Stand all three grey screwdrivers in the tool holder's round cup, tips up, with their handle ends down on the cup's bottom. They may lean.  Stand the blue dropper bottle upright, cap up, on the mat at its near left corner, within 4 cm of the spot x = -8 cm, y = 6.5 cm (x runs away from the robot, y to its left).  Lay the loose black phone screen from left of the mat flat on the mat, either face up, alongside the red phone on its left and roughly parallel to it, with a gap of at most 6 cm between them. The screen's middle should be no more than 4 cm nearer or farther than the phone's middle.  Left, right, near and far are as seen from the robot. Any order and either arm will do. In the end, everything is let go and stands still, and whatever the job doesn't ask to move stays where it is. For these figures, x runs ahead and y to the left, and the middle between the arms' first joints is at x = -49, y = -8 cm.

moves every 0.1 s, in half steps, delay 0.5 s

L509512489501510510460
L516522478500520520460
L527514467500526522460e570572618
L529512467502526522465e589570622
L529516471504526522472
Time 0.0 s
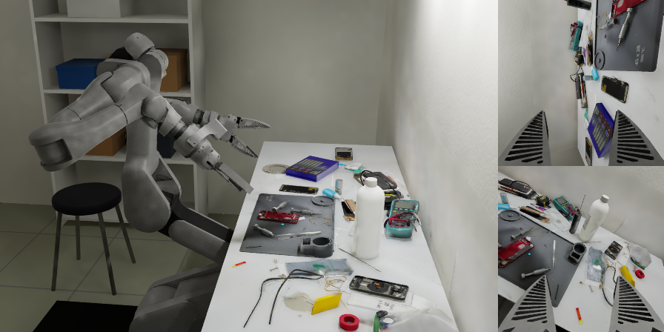C520 R497660628574567494522467408119e380623585 L512665762593535492465594503119e348631763

L529514471502526520493
L531514473502526520500
L530516477502524522500e626508612
L532516479502524522500e628484616
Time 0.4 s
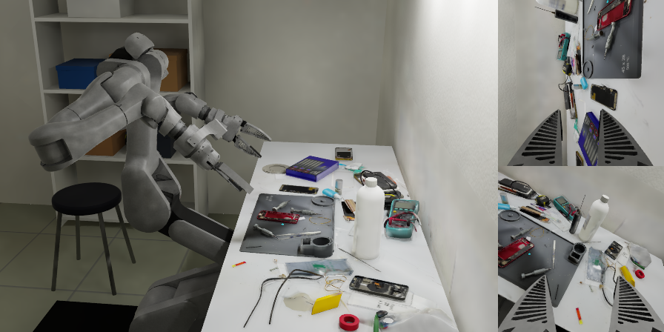C520 R497660628574567494522467408119e380623585 L514671757583551478450586509047e360641779

L528522481504524524500
L523520468507520527500
L522516456507516531500e662404610
L518516456511514533500e675374599
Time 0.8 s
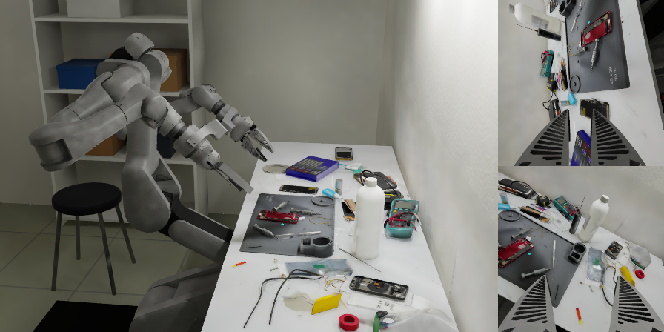C520 R497660628574567494522467408119e380623585 L518676751569563464439577518038e381649798

L521518466513512533500
L529510465513512533500
L535502464511512531500e667392501
L547494471511510527500e657398482
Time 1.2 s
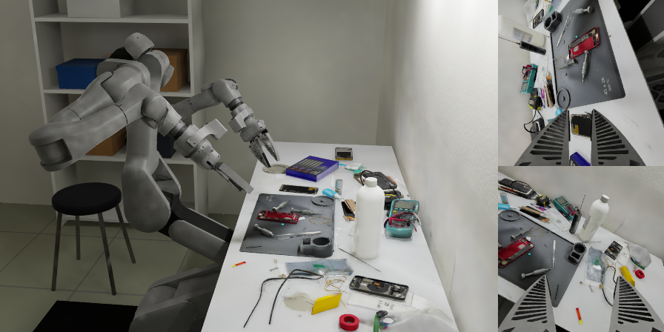C520 R497660628574567494522467408119e380623585 L521682741547576456427562529038e409641816

L553488467511508525500
L554484456509510527500e651408445
L551486449507512531500e653396424
L553484442507512531500e649394407
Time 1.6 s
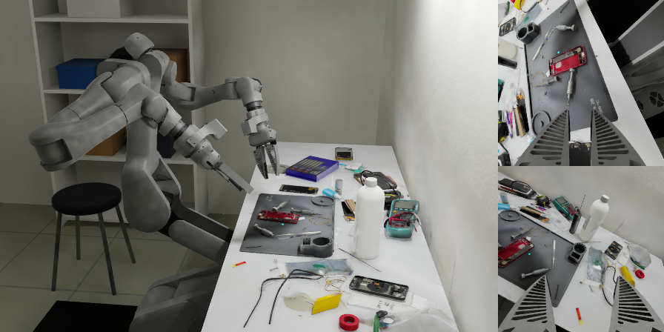C520 R497660628574567494522467408119e380623585 L519689731521588457417540540038e437624825

L555480444507512527500e634398394
L556474454506510518500e599414404
L557474464
L531494473
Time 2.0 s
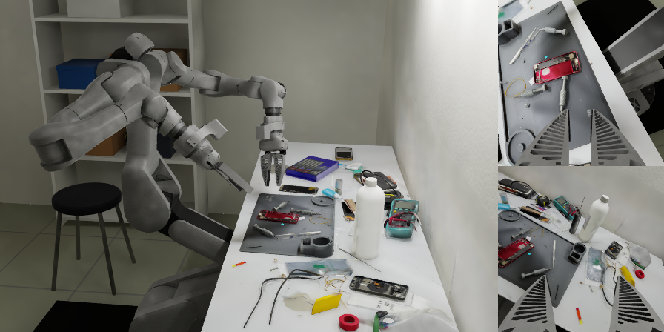C520 R497660628574567494522467408119e380623585 L520695724497592461414517548038e464608818

L508512481
L503514486e511480485
L503514490e511474485
L515498488
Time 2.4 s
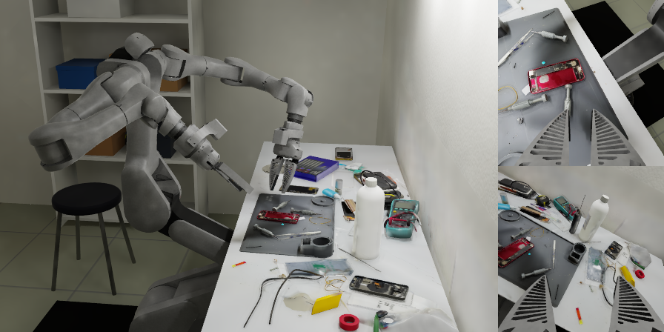C520 R497660628574567494522467408119e380623585 L526695715478592467416499554038e485595802

L511500489
L501506492
L501508492e509478487
L501508492e509472485
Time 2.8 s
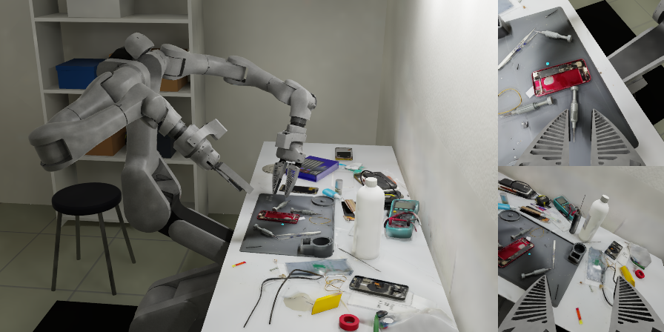C520 R497660628574567494522467408119e380623585 L527698713477591467416499555038e488593798

L513490493
L507492493
L500498496
hold
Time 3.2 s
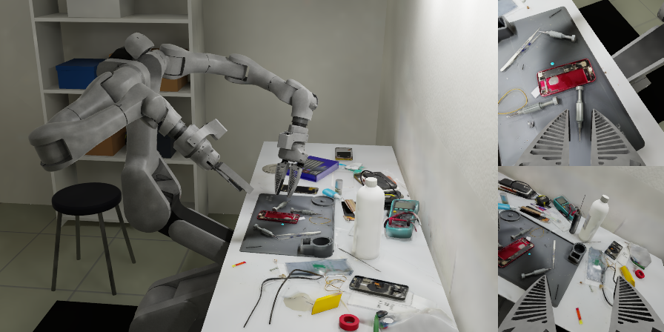C520 R497660628574567494522467408119e380623585 L526701712476591467416498554038e489591796

hold
hold
L500510498500500500491
L500520500500500500491
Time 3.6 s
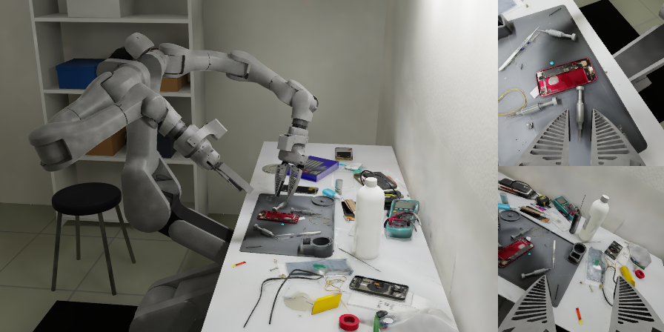C520 R497660628574567494522467408119e380623585 L528700711478592466416500555038e490588795

L500524502500500500495
L500522502
L500518502e505490489
L500516504e507484489
L508504499
L508504497
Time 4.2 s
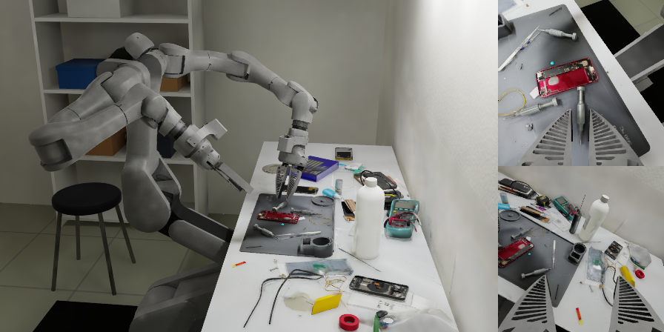C520 R497660628574567494522467408119e380623585 L528702710478591466416500554029e491589794

L502510500
L500510500
L498508502e503490494
L500504502e503490494
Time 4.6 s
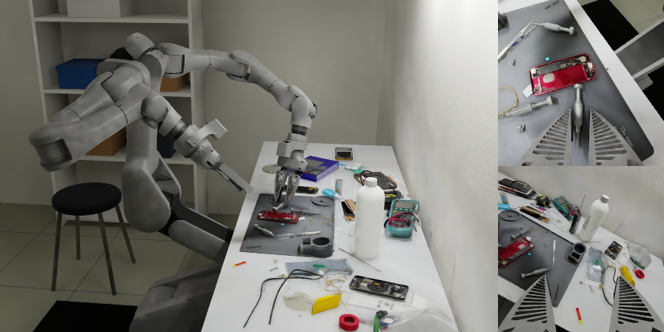C520 R497660628574567494522467408119e380623585 L528705711478591466416500555029e491588792

L506496499
hold
hold
hold
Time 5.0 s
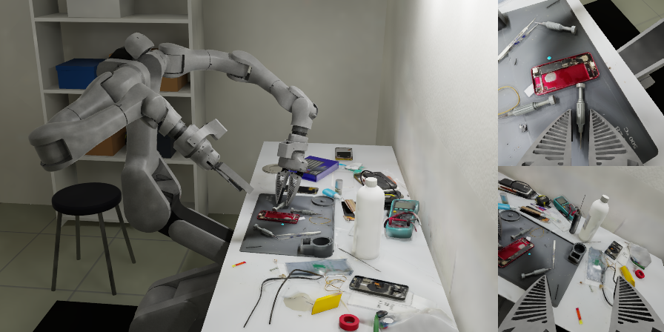C520 R497660628574567494522467408119e380623585 L528707711477591466416499554029e492588792

hold
L498502502500502500495
L498500502500502500495
L500502502500500500492
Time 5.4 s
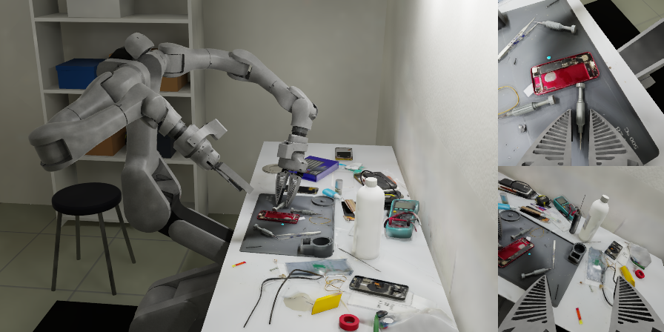C520 R497660628574567494522467408119e380623585 L528707711478591466416500554029e492587791

L500502502500500500492
L500502502500500500492
L500500500500500500492
L500500500500500500493
L500500500500500500494
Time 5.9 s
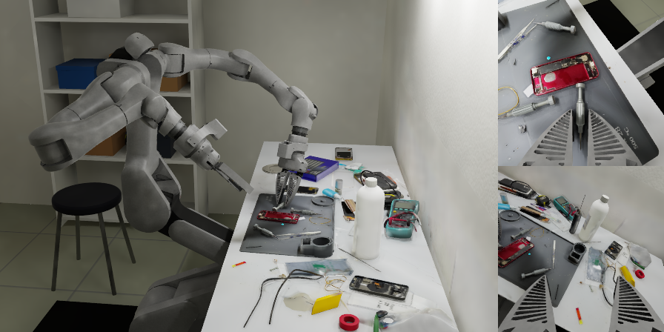C520 R497660628574567494522467408119e380623585 L528707711478591466416500555023e492587791

L500500500500500500495
L500500500500500500495
L500468500500500500506
L500436500
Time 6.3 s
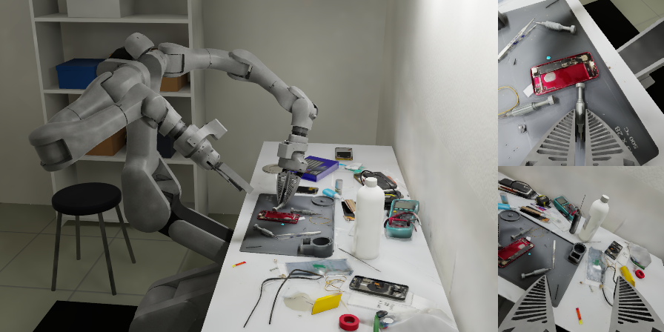C520 R497660628574567494522467408119e380623585 L528707711478591466416500555014e492587791

L510432477501508488500
L518448456502518476500
L521456446501524472500
L518456442501524472500
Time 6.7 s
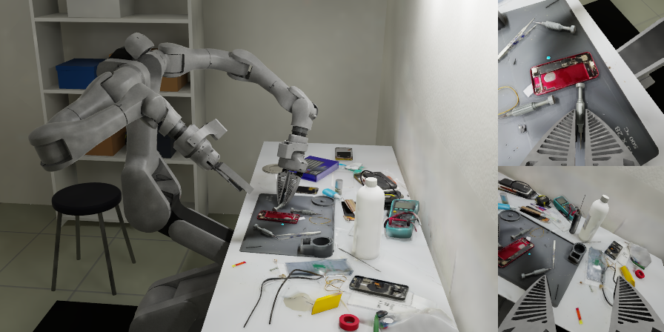C520 R497660628574567494522467408119e380623585 L528706711477591467417500555013e492586791

L518456442501524472500e507456471
L516456442501524472500e505456469
L521452444503524472500
L518454442503524472500
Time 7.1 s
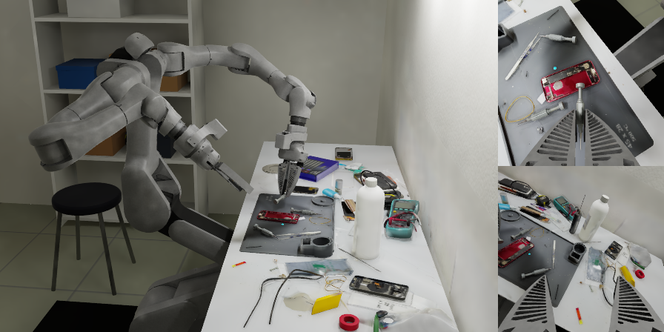C520 R497660628574567494522467408119e380623585 L530695705486594470423509563013e492579791

L516458442503524472500
L514458442501524472500
L517460444501524474500
L517460446503524474500
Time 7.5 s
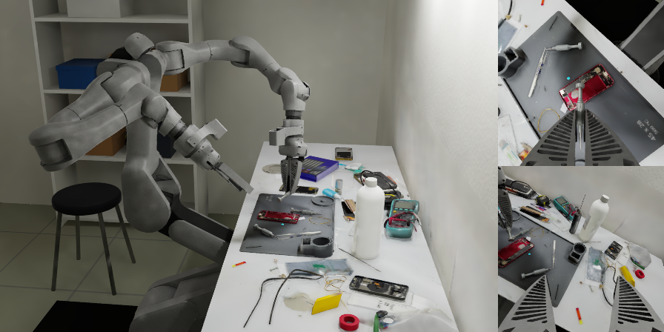C520 R497660628574567494522467408119e380623585 L534687695500596472437521575013e493573786

L507474465502514484500
L496490484499506494500
L500498496
hold
